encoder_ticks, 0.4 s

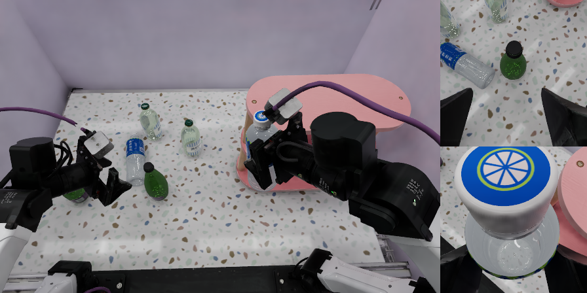R joints 45 56 87 -56 7 1, 196 -133 385, 71 55 -44, 62 -78 3, 62. L joints -4 49 51 -41 35 24, 237 201 232, 59 -62 -52, -72 -69 1, 86. Camera -84 -36 838, 55 -3 -84, -4 -100 2
2559,2685,3033,1405,2124,2061,62,1999,2607,2624,1586,2447,2327,86

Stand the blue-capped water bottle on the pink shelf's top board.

2622,2802,3307,1333,2243,2105,21,1958,2623,2617,1624,2447,2320,86
